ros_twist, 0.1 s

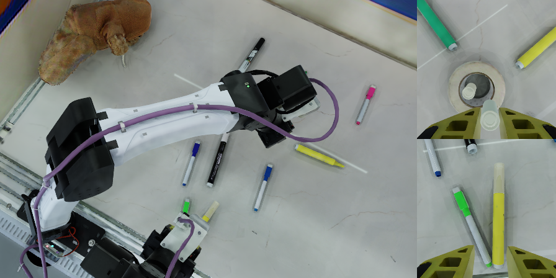R 110 39 75, 51 -4 -86, -12 -99 -2, 26. L 418 -24 90, 31 -30 -90, -58 -81 7, 13. Camera 148 2 758, 24 13 -96, 48 -88 0

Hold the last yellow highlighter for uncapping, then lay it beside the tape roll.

right_twist: {linear: {x: -0.001, y: -0.002, z: -0.003}, angular: {x: -0.01, y: 0.03, z: 0.03}}
right_gripper: {position: 0.026}
left_twist: {linear: {x: 0.008, y: -0.005, z: 0.006}, angular: {x: -0.01, y: -0.05, z: -0.01}}
left_gripper: {position: 0.000}
